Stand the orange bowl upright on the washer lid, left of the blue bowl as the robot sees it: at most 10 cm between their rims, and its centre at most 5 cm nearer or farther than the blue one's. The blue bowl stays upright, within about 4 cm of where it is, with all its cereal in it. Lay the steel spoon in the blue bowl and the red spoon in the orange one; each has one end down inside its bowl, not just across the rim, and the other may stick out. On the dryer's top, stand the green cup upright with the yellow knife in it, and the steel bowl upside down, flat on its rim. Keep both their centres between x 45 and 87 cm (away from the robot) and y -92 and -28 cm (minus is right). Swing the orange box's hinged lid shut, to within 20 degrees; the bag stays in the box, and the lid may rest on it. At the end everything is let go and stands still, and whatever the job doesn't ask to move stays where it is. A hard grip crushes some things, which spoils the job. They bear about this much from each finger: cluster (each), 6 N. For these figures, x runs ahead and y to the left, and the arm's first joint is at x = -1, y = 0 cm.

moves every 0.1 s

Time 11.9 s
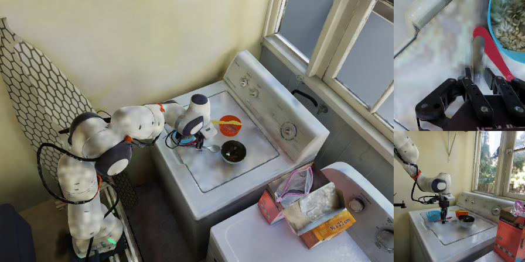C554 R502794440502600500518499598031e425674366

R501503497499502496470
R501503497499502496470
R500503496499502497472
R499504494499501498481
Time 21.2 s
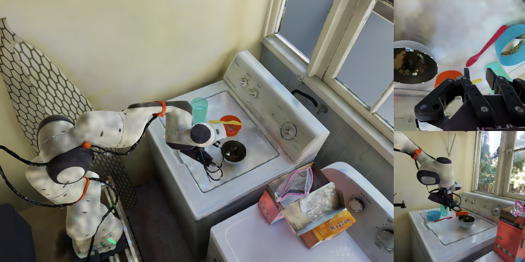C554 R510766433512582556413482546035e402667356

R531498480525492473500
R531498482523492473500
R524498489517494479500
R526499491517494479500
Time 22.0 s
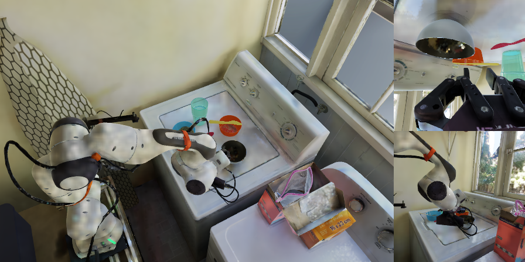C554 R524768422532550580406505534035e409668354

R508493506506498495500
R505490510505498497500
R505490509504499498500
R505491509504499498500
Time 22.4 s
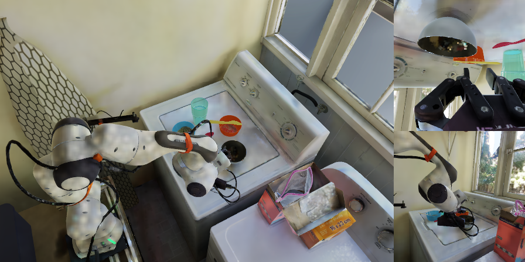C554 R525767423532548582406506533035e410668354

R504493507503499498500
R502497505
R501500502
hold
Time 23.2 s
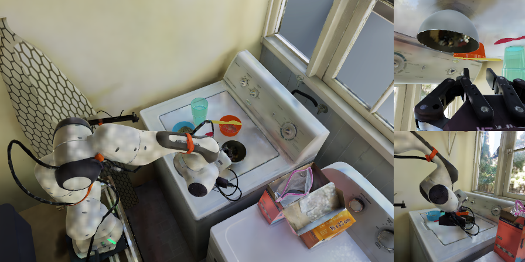C554 R526766424532545583406507533035e411668354

hold
R500510505
R501521511499499500500
R502528514
R504531514
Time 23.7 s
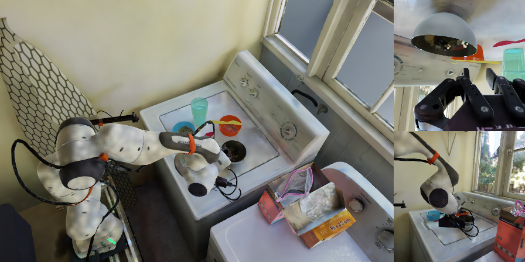C554 R526770427531545584405507532035e414669355

R506529514
R508526513
R508524513
R508523513
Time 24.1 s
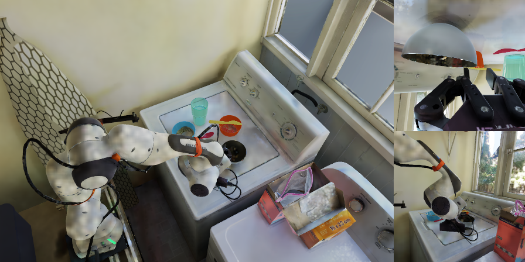C554 R527776431530544585405506531035e421671356

R507518509497501500500
R505513506496501500500
R504508502496501500500
R503505501497501500500
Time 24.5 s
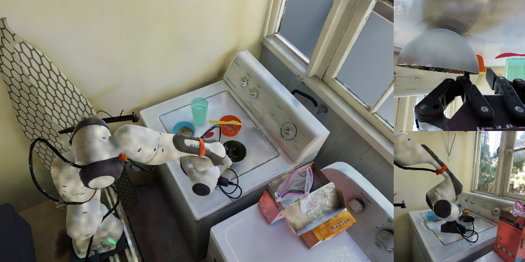C554 R528779433530544585405506531035e424672357

R502504500497501500465
R501504500497501500465
R500504500497501500467
R500503500498501500477
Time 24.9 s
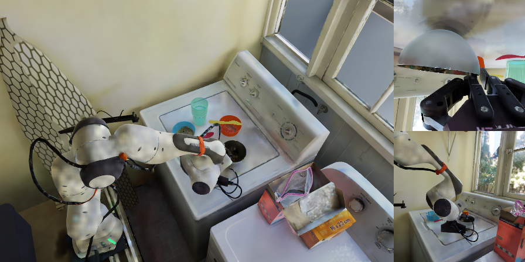C554 R528780433531546584405507531010e424672357

R500502499499501500486
R501500499500501500495
R499502498500500500495
R499502498500500500495
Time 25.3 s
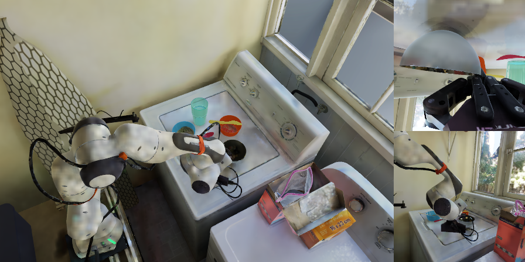C554 R528780433531546583405507531005e424672357

R499502498
R499502498
R499502498
R499502498
R499502498
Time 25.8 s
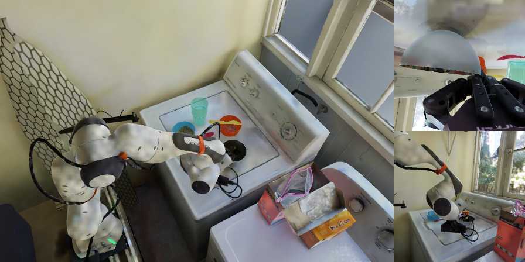C554 R529780433531546583405508532005e424672357

R498502498
R498502499
R498502499
R498502499
R498490499
R498478499
R498460499
R497442499
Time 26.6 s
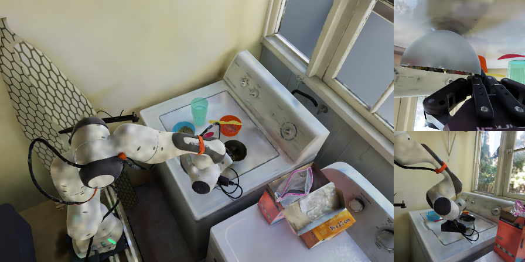C554 R529778432532546583406507532005e422672357

R493435477490499500495
R488435455481499499495
R484447430472501498495
R480458415468502497495
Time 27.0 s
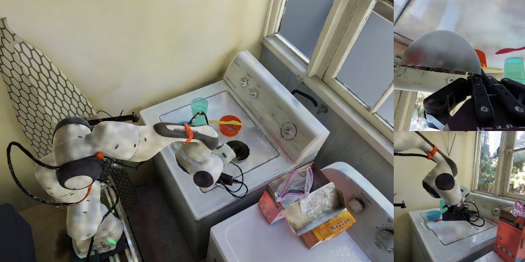C554 R528765420530561574405514527005e409668354

R480469407465502497495
R482477404463501497495
R488482403462501497495
R494485404461501497495
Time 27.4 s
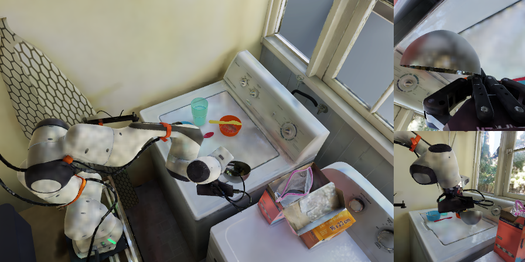C554 R525761390531583546405526518005e395666351

R499488406461501498495
R503490407461500499495
R507492409460500500495
R512492409460500501495
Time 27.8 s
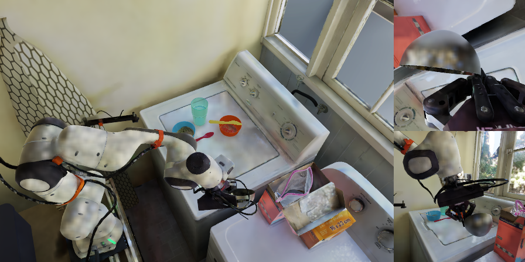C554 R526762361531594511405531504005e392666352

R517492410460500501495
R523491411460500501495
R529493411461500502495
R533495412461500502495
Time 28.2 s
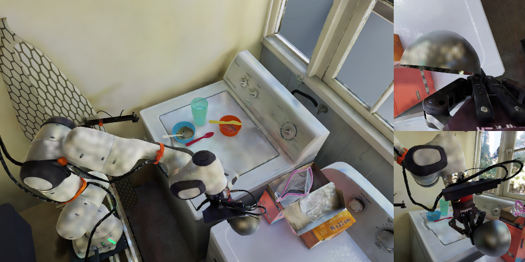C554 R529763333529592473404527488005e398666353

R538497413461501502495
R543498414461501502495
R549500416462501501495
R555500418463501501495
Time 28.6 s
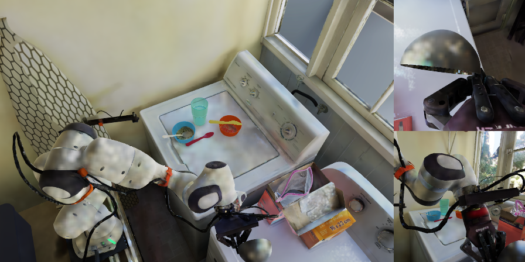C554 R535767306524576439403512477005e412669347

R560502419463501500495
R564504421464502500495
R565505426466502499495
R565505431468502499495
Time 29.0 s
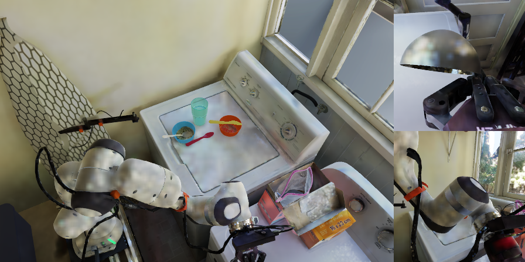C554 R547772282520551416403496474005e432676338

R558502445474501497496
R551497458479501496496
R539490475486501494496
R529483488491501493496
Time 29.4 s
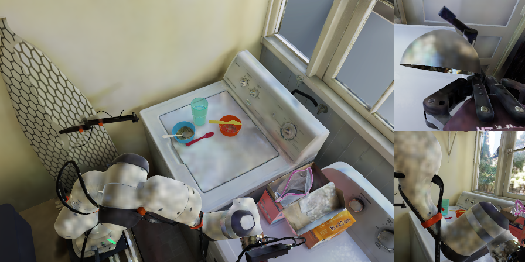C554 R556778270518536408404487476005e446687333

R522478496494500492496
R517476499496500492496
R514477499496500492496
R513478499496500492496
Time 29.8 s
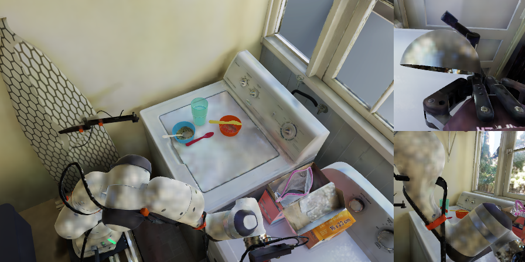C554 R559776269519533408404489476005e447688333

R510483499497500493496
R506490500498500495496
R502496500
hold
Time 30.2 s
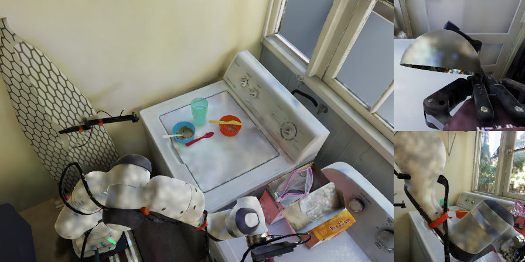C554 R562772269521530407403493476005e447688334

hold
hold
hold
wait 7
R499511500
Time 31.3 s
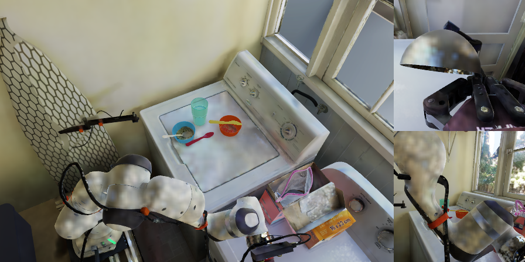C554 R562773269521530407403493476005e448689333

R499522501
R499530500
R500534500
R501529500
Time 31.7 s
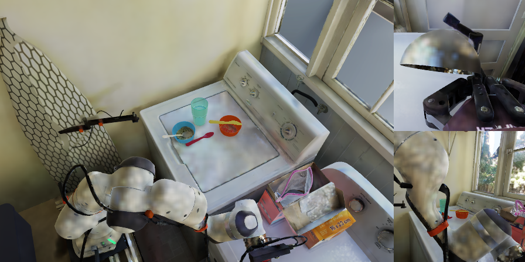C554 R561781269521530407403493476005e450691333

R502523500
R503517500
R504514500
R504509499
